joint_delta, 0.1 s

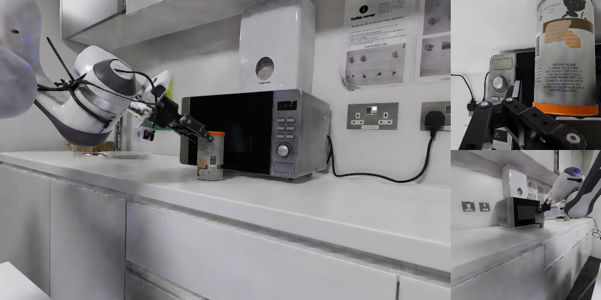R joints -63 -47 77 -166 -4 199 57, 513 10 107, 78 -38 -49, 43 90 -2, 87. Camera -41 -445 119, 82 58 -5, 58 -82 4

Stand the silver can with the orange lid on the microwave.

R453520529526495515500500
